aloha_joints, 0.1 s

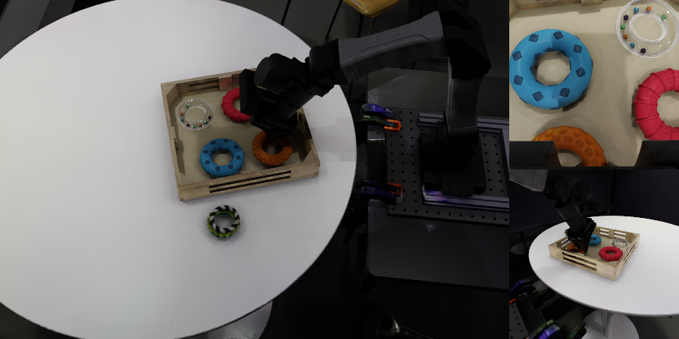R joints 4 105 80 -33 1 -4, 424 28 29, 53 3 -85, 13 -99 5, 21. Camera 402 740 1071, 4 -51 -86, -100 -9 0
[0.077, 1.825, 1.388, -0.578, 0.010, -0.071, 0.28]

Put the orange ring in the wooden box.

[0.082, 1.823, 1.376, -0.606, 0.000, -0.072, 0.08]
